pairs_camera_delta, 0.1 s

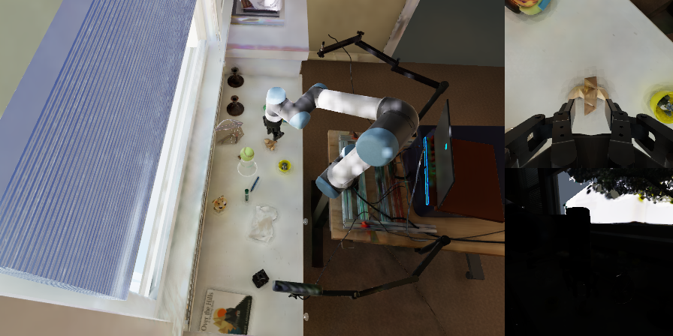R 96 -160 1545, 0 46 89, 58 73 -37, 37. Camera 1404, 0 -46 -89

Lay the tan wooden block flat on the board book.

position x=-1 y=+5 z=+8 rotation rx=+0.0 ry=+0.2 rz=+0.4
